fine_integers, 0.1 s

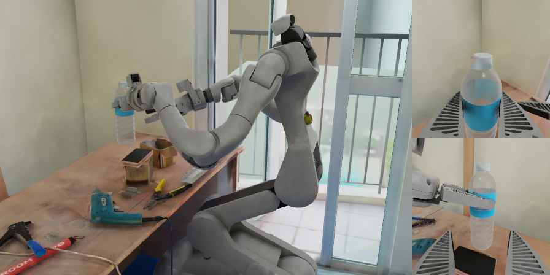R 375 -13 258, 87 38 -30, 40 -92 -1, 116. L 461 19 307, 65 -68 -34, -72 -70 0, 80. Base. Camera -425 1682 845, 29 -89 -34, -95 -31 0
37510,-1320,25832,-23054,-4760,-16810,11645,46088,1859,30725,20794,-8831,14609,7961,0,0,0

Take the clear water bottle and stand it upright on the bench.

39878,-178,24708,-23089,-4765,-16778,11768,46081,1868,30739,20808,-8810,14613,7488,0,0,2
